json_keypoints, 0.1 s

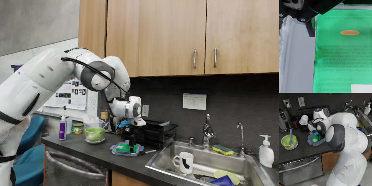R 624 -155 140, 0 0 -100, -96 -28 0, 88. Camera -177 -547 504, 91 41 0, 41 -91 4
{"arm": {"points": [623.9, -154.8, 259.5, 675.6, -139.5, 139.4, 571.6, -169.9, 139.7]}}

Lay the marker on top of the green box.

{"arm": {"points": [622.3, -153.9, 261.6, 674.4, -138.4, 141.6, 569.8, -169.1, 141.7]}}
